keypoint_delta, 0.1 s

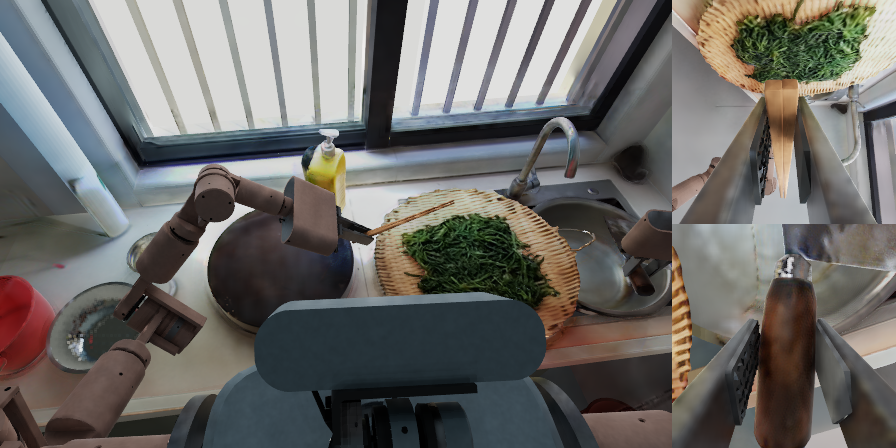R 669 750 453, 6 100 5, 97 -5 -22, 32. L 52 647 481, 83 56 4, -5 0 100, 12. Camera 869, -1 78 62, 100 2 0

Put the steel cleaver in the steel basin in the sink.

R496541507540499482478501498 L500500500501500488499500512
